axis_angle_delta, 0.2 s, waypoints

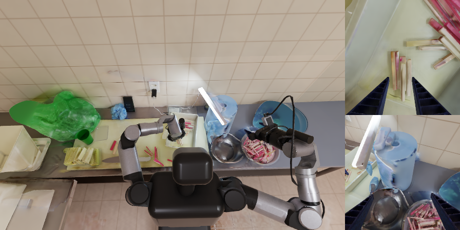R 341 -413 328, 76 31 -58, 38 -92 0, 103. L 408 13 45, 18 -9 -98, 34 -93 14, 43. Camera -128 36 1230, 53 1 -85, -3 -100 -3

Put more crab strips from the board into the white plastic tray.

left position: -0.6 0.4 2.4; rotation: 0.06 0.27 0.96 5.6; gripper: 4.3
